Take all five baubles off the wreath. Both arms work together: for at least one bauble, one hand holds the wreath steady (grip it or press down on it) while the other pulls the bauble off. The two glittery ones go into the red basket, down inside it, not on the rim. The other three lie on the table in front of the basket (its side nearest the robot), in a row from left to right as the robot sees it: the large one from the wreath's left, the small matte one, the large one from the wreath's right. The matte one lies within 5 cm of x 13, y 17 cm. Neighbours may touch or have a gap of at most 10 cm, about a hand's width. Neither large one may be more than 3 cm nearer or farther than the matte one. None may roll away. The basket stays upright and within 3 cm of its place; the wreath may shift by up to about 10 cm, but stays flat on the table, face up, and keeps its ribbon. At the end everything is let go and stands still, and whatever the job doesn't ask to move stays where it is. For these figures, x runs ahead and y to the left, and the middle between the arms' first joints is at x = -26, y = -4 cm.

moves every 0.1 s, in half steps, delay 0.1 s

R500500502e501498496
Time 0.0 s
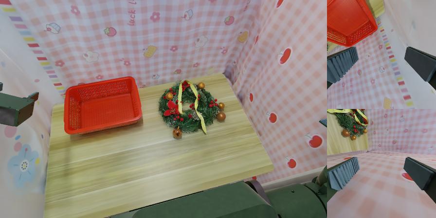C560 R616606312476538589492407537086e702622260 L394608328482563576408462509086e385531199

R497498505e500490484
R492494508500504502500e500478467
R489490512498506501500e498464450
R486488517498506500500e495454437
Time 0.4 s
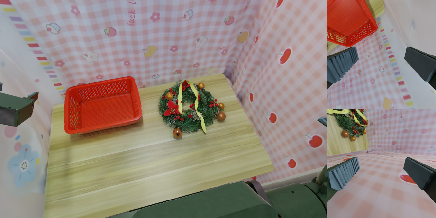C560 R614605313476538589493408537086e702619255 L394608328482563576408462509086e385531199

R484488523498506500500e491444428
R481488528498508500500e484432422
R479488534499508498500e475414418
R476492539499506494500e462402419
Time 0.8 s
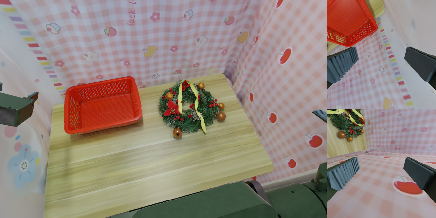C560 R609601318479539590494408538086e699606241 L394608328482563576408462509086e385531199

R475494545500506492500e451390422
R472498549498506489500e437378429
R471506551499502487500e422370438
R469512552499500485500e410372447
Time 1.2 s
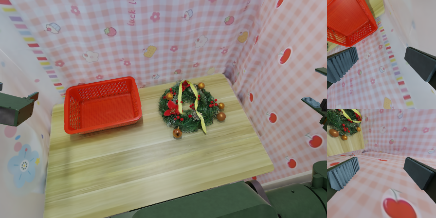C560 R603599328483539590490408538086e688583226 L394608328482563576408462509086e385531199

R465518549498498483500e397368465
R462530548497494479500e383368480
R461538544495490478500e374376494
R460546538493488478500e369388505
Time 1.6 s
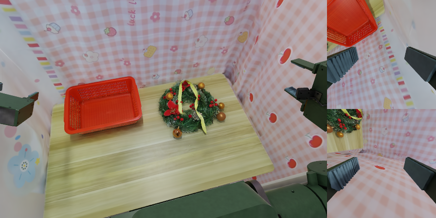C560 R594603339484542589477410538086e666556220 L394608328482563576408462509086e385531199

R457552533491486479500e364398519
R459562525489484479500e359410530
R461566517489484479500e362426535
R463568508487482478500e365440539
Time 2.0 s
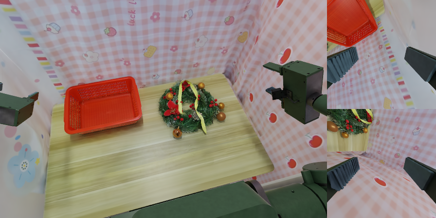C560 R584614346481550584459418540086e638536224 L394608328482563576408462509086e385531199

R467568500486482480500e373454539
R470566495485484484500e383466540
R475562492485484486500e396476539
R480554489486488488500e412486532
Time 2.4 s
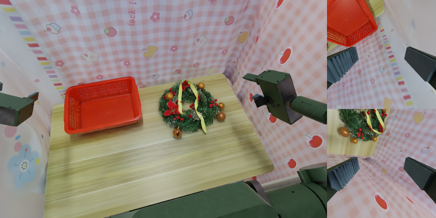C560 R576627346477561576443428540086e613527232 L394608328482563576408462509086e385531199

R486544488490492491500e430492524
R490532489491492494500e437498514
R498520493495494495500e463500508
R501508496e489500502
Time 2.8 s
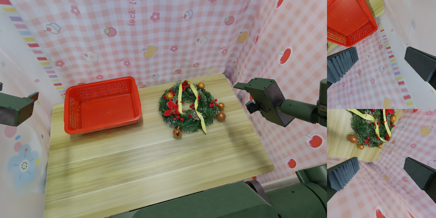C560 R573635344475567570437434541086e600525237 L394608328482563576408462509086e385531199

hold
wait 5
Re498500501
R496504501499496498500e498498508
R491506504499492496500e498496518
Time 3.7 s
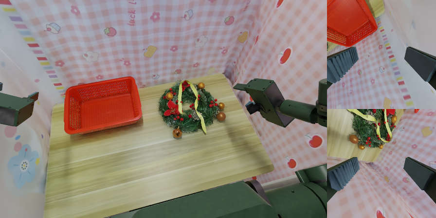C560 R573636344475568569436435541086e599525238 L394608328482563576408462509086e385531199

R485510504498486493500e500494527
R480514505496482493500e496494534
R478520507494478490500e497494545
R475524508495476488500e496494550
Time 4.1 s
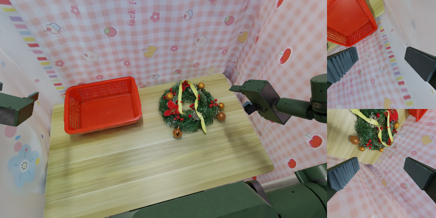C560 R570639344472571565428440535086e598524244 L394608328482563576408462509086e385531199

R474528506493472488500e495494554
R474532504491470486500e496496559
R474536504489468485500e495498565
R475540502489466485500e493500570
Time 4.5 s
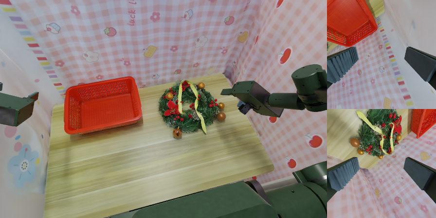C560 R565645346467577554417449522086e597523256 L394608328482563576408462509086e385531199

R479544501490464483500e495502573
R484546500488462483500e494506575
R489548502486462482500e493510579
R496552501486464480500e493512581
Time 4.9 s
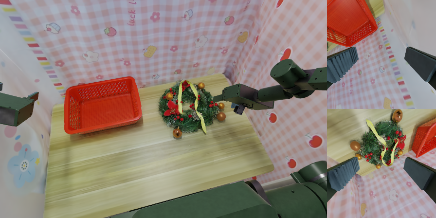C560 R561654346464586538408461502086e596524271 L394608328482563576408462509086e385531199

R500554502488464481500e493516579
R503554503488464481500e495520579
R509554504488464481500e495524579
R515554508488464481500e494526577
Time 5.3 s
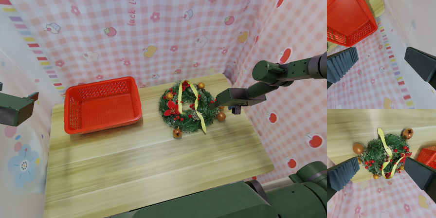C560 R561665347470593521406474480086e595527287 L394608328482563576408462509086e385531199

R520552511490468481500e493528572
R521552513491470479500e496530569
R523550516493472480500e497532565
R524546518494472482500e496532561
